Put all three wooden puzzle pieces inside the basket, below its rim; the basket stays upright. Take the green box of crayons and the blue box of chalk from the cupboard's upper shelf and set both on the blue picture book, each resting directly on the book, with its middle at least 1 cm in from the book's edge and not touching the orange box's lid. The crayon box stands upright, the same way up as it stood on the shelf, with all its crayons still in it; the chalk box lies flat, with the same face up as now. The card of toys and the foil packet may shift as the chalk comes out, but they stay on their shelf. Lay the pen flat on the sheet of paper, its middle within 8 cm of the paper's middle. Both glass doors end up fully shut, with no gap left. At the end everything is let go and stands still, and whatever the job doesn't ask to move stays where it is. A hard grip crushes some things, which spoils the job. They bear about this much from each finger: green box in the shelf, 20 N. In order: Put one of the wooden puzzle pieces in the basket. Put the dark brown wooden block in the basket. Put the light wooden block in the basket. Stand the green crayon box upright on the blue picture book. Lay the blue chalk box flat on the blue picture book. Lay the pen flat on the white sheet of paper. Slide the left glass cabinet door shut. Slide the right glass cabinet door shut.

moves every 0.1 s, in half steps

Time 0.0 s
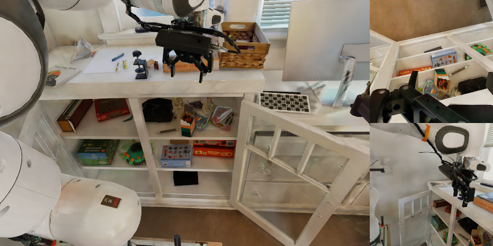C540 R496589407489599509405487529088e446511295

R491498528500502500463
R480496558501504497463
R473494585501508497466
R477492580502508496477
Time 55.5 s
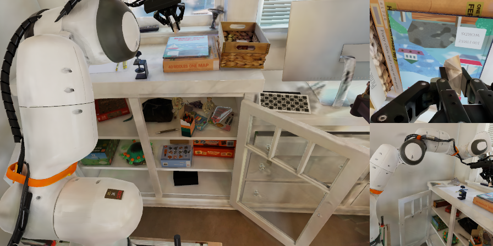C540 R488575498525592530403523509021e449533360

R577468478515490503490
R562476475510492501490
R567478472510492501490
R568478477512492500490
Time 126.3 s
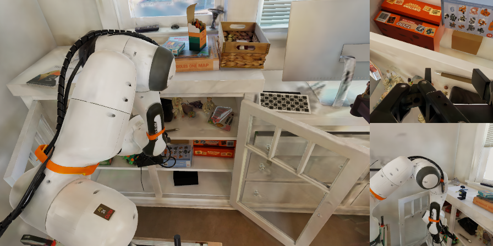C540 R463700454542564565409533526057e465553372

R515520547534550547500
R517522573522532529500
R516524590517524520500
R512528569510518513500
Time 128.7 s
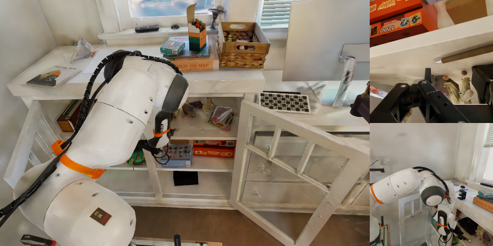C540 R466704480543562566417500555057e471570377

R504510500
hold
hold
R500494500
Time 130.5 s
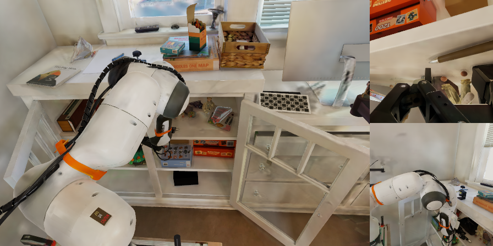C540 R468706487543562565417500555057e472575378

R498538517
R499536514
R501534513
R501532513
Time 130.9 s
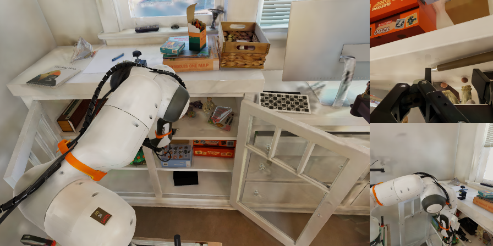C540 R468709487543563564417500556057e472579379

R501528513
R498522513
R498518513
R497514511
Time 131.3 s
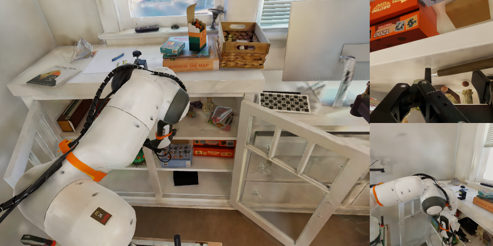C540 R468711488543563564417500556057e472581379

R497512511
R499512510
R499512510
R500510507
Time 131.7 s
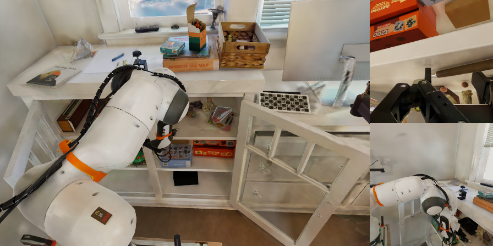C540 R468712488543563564417500556057e471581380

R499508505
R499504505
hold
hold
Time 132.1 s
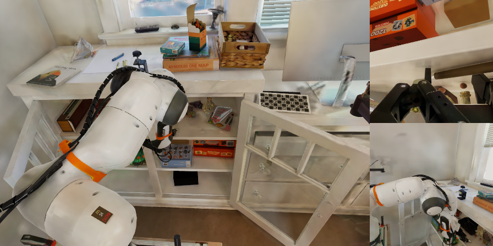C540 R468712489543562565416501555057e471582380

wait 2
R500502496
R500502496
R500502496
R500502496
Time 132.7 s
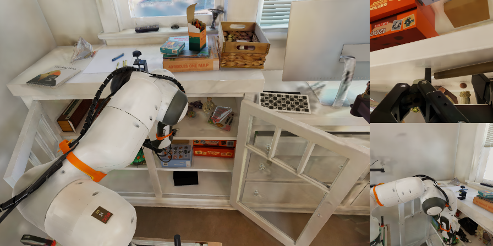C540 R468712490543562565416500555057e471582380

R500502496
R500502496498500501460
R500502496497500499460
R500502496497500499460
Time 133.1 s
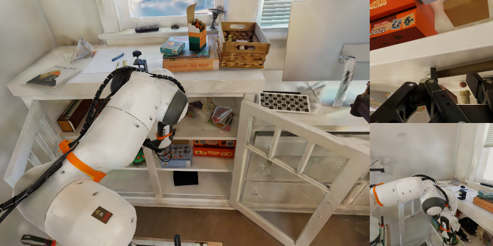C540 R468712490543562566416500555039e471582380

R500504493497500499460
R500506493497500499467
R500506493497500499477
R499506491497500499487
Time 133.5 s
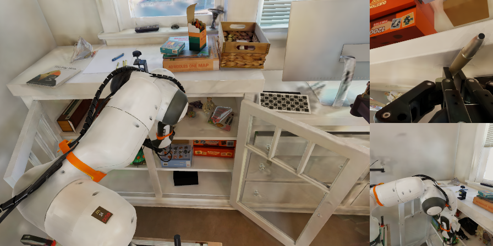C540 R468711490543562566416500555011e471582380

R499506491497500499490
R500506493497500499490
R500506493497500499490
R500506493
R499506491
R500506493
R500506493
R500506493
R500506493
R500506493
R500506493
R500506493
R500506493
R500506493
R500506493
R500506493
R500506493
R500506493
R500506493
R500506493
R504480479
R509454467
R510444438
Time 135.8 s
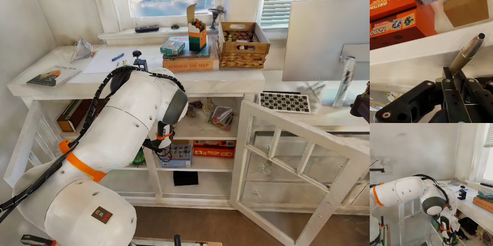C540 R468711488543562565416501554011e471581379

R514434416
R514426401
R514428420
R507424420502500496490
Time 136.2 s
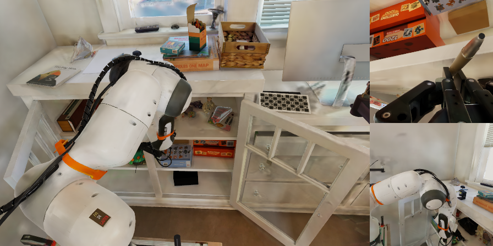C540 R468709477541566563416500554011e473572377

R500424417
R493422409502500496490
R495428424504502495490
R486424427502502496490
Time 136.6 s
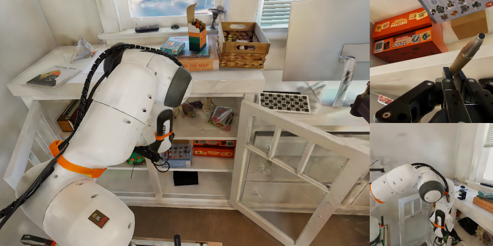C540 R466705465540568562416500554011e474563373

R477420428501502497490
R466418422498502501490
R475424433
R466404425496502500490
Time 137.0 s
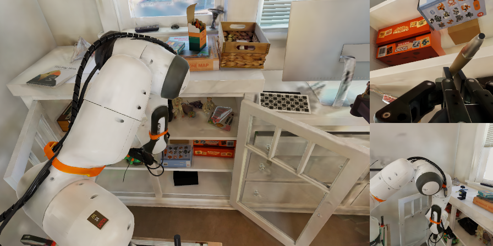C540 R460700455538571560416499554011e472554369

R455386415492502502490e476382426
R447354420494502501490e458362409
R466372441
R472356452499498491490
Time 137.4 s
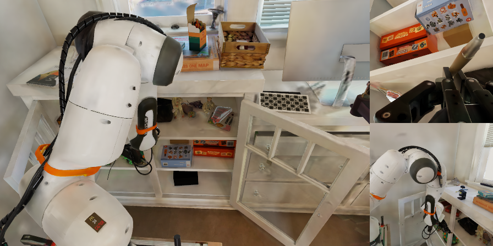C540 R452689447535574557417497555011e469543363

R473346462499498491490
R465328467499498491490
R481358476501498490490
R481352476503498489490
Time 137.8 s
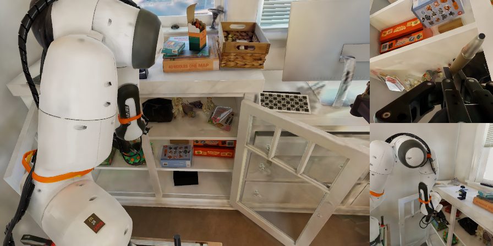C540 R444669445535575556417497555011e460528351

R478350474503498489490
R465338476501498490490
R457324478502496487490
R475362477504496486490
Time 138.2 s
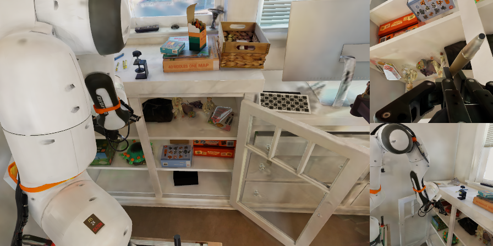C540 R436650444533576556416496555011e449518337

R475364477504492486490
R470366476502488487490
R457354481502484487490
R445342486504480486490
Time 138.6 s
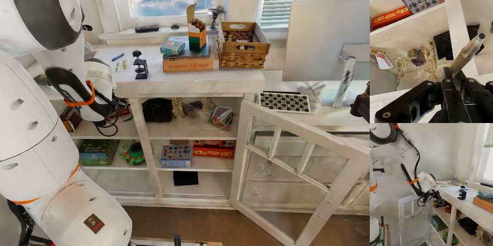C540 R428632444530576558413496550011e437513322

R437338488505480485490
R435340487505480485490
R435352508506480487490
R435368531505478488490
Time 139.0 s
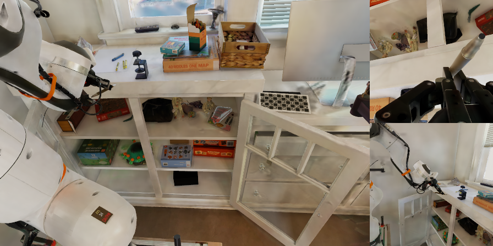C540 R415609446525573563409496540011e429512308

R449408555503484489490
R463444575500488488490
R469472585499492491490
R476492574498494492490
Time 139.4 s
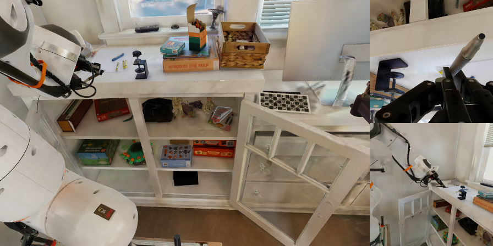C540 R408598455522570568406497534011e430512310

R477500583498494492490
R477500592499496494490
R473498601501496495490
R475498589
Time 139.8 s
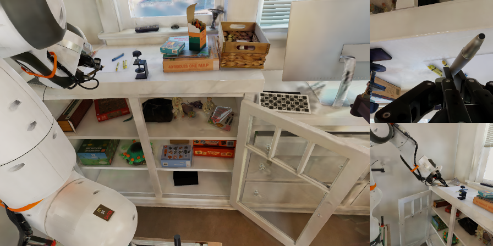C540 R405599466521570568405499530011e435513322

R475498593502498496490
R473496597502498496490
R470492603504496495490
R472494588
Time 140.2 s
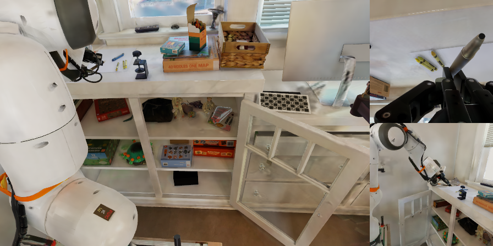C540 R402599478519569570404499527011e440517335

R469494590502498496490
R468492593504498495490
R464490602504496495490
R472490588504496495490
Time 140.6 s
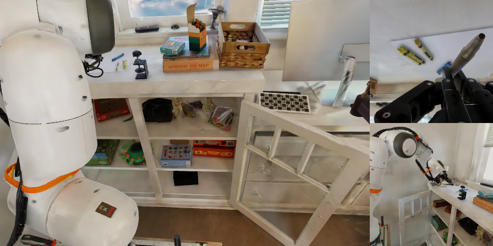C540 R398599490517567572403498525011e443523347

R474492591504496495490
R475492596503496494490e491558577
R473488604505494493490e484566581
R475488589504496491490
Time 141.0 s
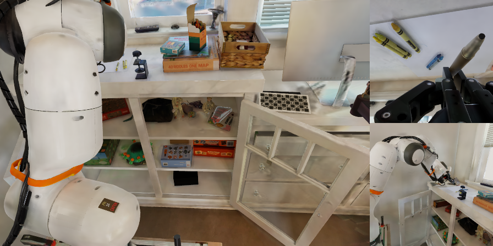C540 R395599500515566573403497523011e444529355

R474488591504496491490
R473486597504496491490
R474484606505494493490
R479486591505496493490
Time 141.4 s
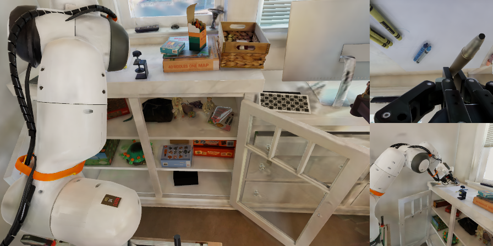C540 R391599512514565575402498520011e441537364

R485506590503496494490
R489522585503498494490
R491528579503498494490
R494532566503500494490
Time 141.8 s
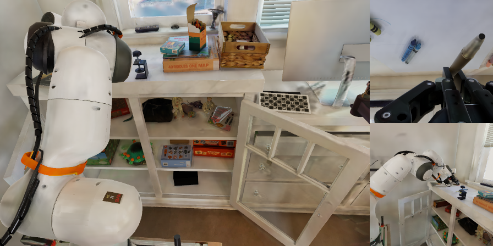C540 R388605523512564576402498517011e439549373

R500528551501500495490
R502520538501502495490
R504510530503502494490
R503502526503500494490
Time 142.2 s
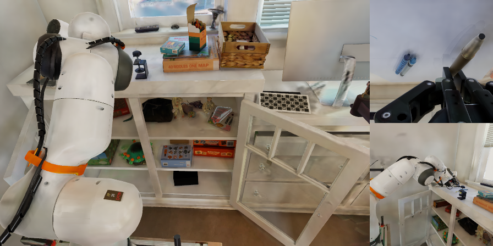C540 R388611527512564576402498517011e437555377

R502494520503500494490
R502494515503500494490
R503494512503500494490
R502496511
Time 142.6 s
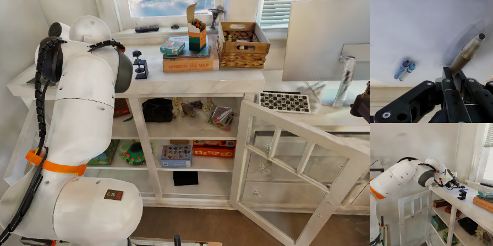C540 R388614529513564576402499517011e437558378

R502498511
R502492511
R503492510
R502492508
R502492508
R502492508
R502492508
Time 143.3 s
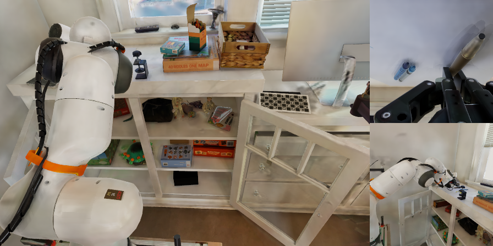C540 R388614529513563576401500517011e436558378

R501492506
R500492504
R500492504
R501494502
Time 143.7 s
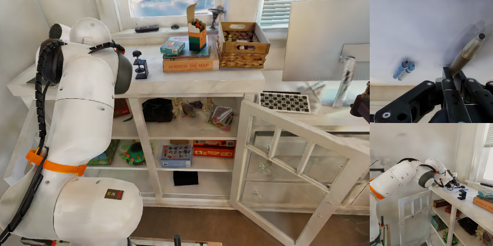C540 R388614530513563577401500517011e436559378

R501494502
R502496499
hold
hold
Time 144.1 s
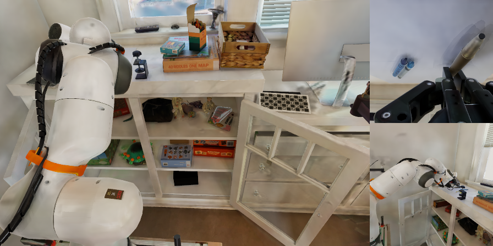C540 R388613530514562577402500517011e436559378

hold
hold
hold
hold
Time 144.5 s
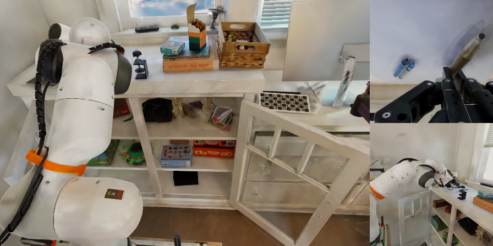C540 R388613530514563577402501518011e436559378

R501498497500500500516
R501498497500500500516
R501498497500500500516
R501498497500500500507
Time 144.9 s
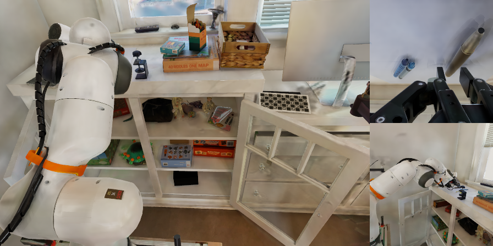C540 R388613530514563577402501518027e436559378

hold
hold
R497464483
R495430468
R483412438496496500473
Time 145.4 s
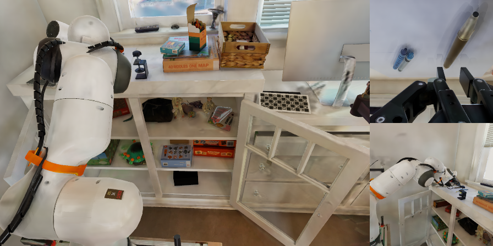C540 R388610530514562577402500518027e435558378

R473412409490492499473
R466444390485488497477
R464476382482484497487
R465500379479482496500
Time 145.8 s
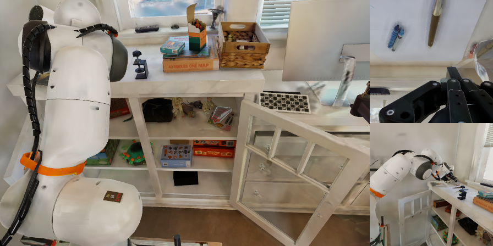C540 R380596519509564577401501511000e437546371

R480514403482488497500
R480514405483488498500
R477512405483486498500
R467508396483484498500
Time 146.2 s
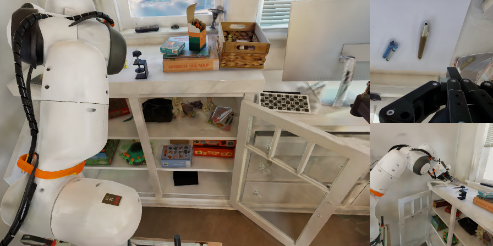C540 R374597508505569572400503504000e439539366

R479504415486486499500e508446449
R475502413486486499500e504446447
R471502410486484499500
R463502404487482501500
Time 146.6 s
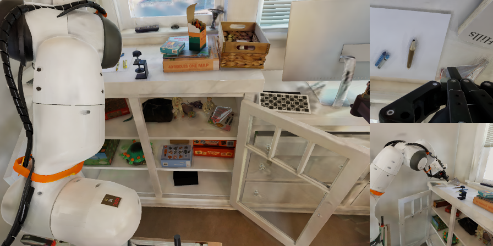C540 R368597497502573568400505497000e439534361

R473502421489486502500
R470506420489484502500
R466508418488484503500
R458512411485482502500
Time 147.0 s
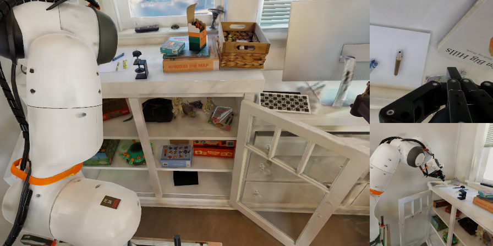C540 R362598487498577564401506490000e439530356

R469508428489486502500
R466510430492486502500
R462514427492488502500
R453518419490486503500
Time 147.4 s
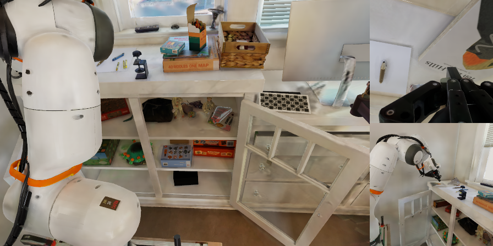C540 R354600478494580560402506483000e438528354

R465512435490490503500
R462514434492490502500
R460518435492490502500
R449524428492490502500
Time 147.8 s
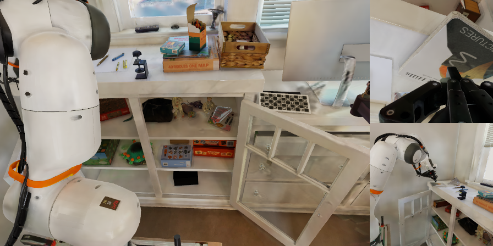C540 R347602470491582557403505477000e437527352

R461520441492492502500
R457522442492494502500
R452524442492494502500e479492484
R444530435490494503500e477494488
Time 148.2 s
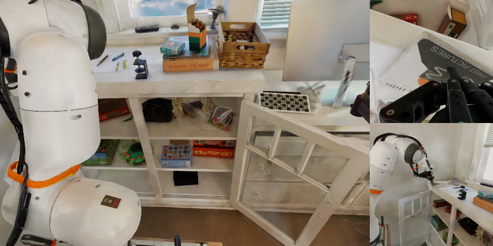C540 R339606462489584554404505472000e435527352

R455524447492496502500
R455526450492496502500
R455530450492496502500
R445536444490496503500
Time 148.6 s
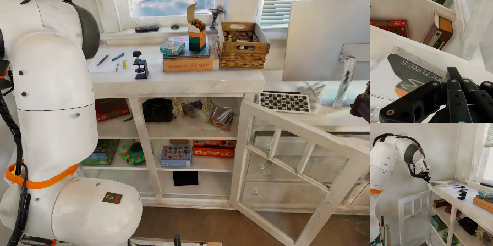C540 R331610454487585551406505467000e432527352

R456532456490498503500
R451536455490498503500
R448540454490498503500
R438544448490496503500
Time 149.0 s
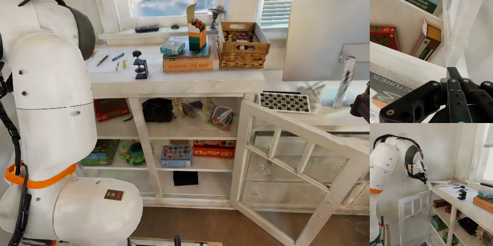C540 R323614447485587548407505463000e429528352

R450536462490498503500
R447534461492498502500
R444534463492498502500
R432538459492496502500
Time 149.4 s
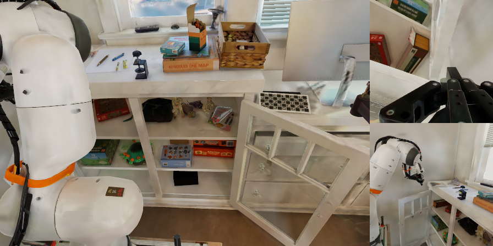C540 R317619440484588544409504460000e427529354

R443530470493498504500
R443538473493498504500
R444546475493496504500
R439558471490496503500
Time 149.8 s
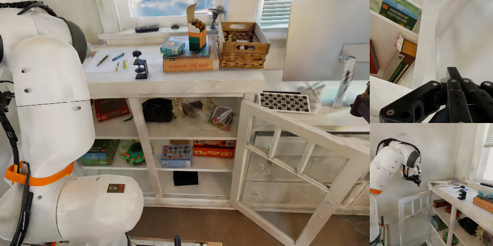C540 R308625432483590541411503455000e422533356

R451548480493498504500
R461560488495500503500e466534522
R470572497498504504500
R471580498499504505500
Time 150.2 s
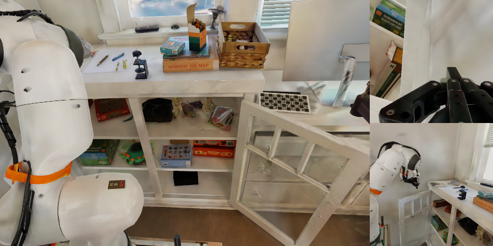C540 R305634429484591539412504454000e419536359

R469566499498504508500
R473560502498502508500
R476552507499502510500
R479546508499502510500
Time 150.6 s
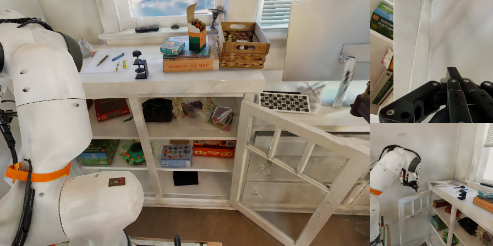C540 R304643428484591538412504454000e416540361

R479542508499502510500
R480536505498502508500
R480530505498504508500
R480524505499504510500
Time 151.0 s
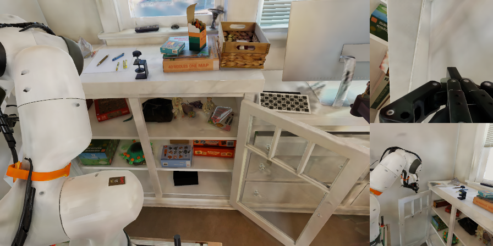C540 R304648428485591538412505454000e415542362

R480522505499502510500
R480522505499502510500
R481524504498502508500
R481518504498502508500
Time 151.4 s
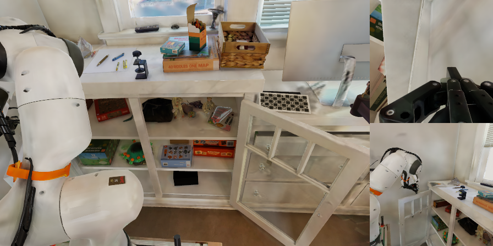C540 R304651428484591538412504454000e414544363

R480512505499502510500
R480508505499502510500
R481506504499504510500
R481504504498504508500
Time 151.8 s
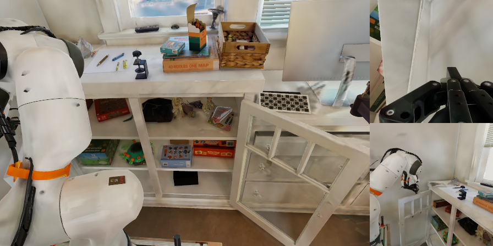C540 R303652428484591538411504454000e414544364

R481504504498502508500
R486504504500502507500
R490504503
R496504500
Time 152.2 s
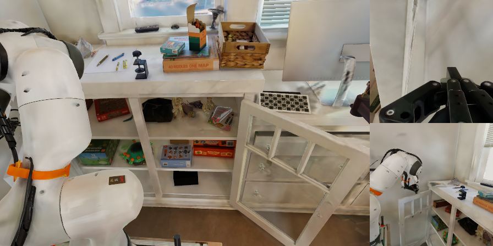C540 R301652428481591538411501455000e413545364

hold
hold
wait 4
R515498505
R527498510
